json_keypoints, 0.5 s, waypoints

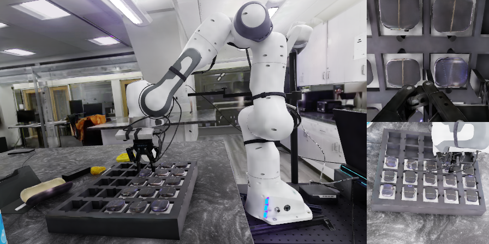R 447 -18 69, 0 0 -100, 100 -8 0, 52. Camera 197 733 349, 11 -99 -13, -99 -10 -8
{"arm": {"points": [447.1, -17.8, 189.0, 411.5, -14.9, 68.9, 483.2, -20.5, 69.0]}}

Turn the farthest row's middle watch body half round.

{"arm": {"points": [449.7, 19.8, 216.1, 411.2, 22.5, 96.3, 487.1, 16.6, 96.0]}}
